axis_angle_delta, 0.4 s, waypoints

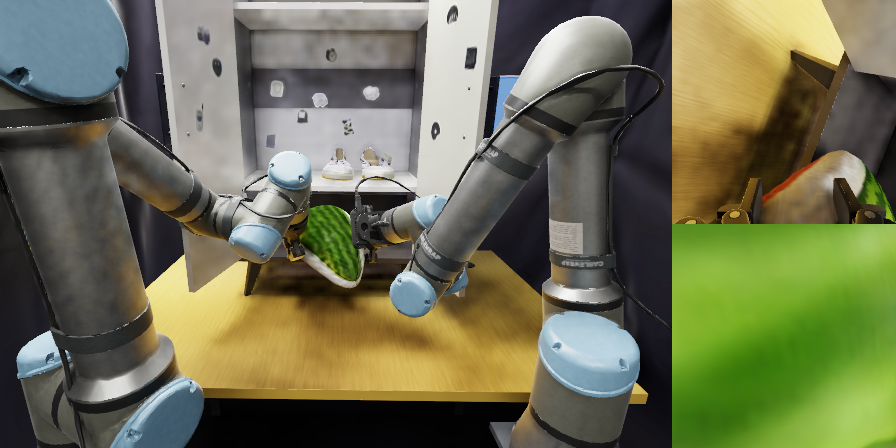R 470 -46 219, 75 52 -41, 44 8 89, 50. L 414 105 223, 71 13 -69, 62 36 70, 50. Camera -457 -2 532, 96 -1 -28, -1 -100 1

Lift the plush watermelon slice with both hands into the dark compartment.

right position: 9.3 1.3 -0.2; rotation: 0.21 0.16 0.96 0.7
left position: 9.7 0.6 0.1; rotation: 0.60 0.34 0.73 0.9; gripper: 5.0
